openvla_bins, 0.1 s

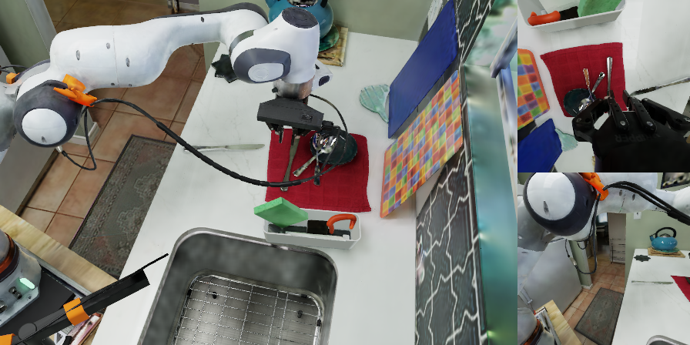R 71 -84 1117, -2 60 80, -97 -19 12, 26. Camera 958, 1 -60 -80

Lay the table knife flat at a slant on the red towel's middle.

128 128 128 128 128 128 76
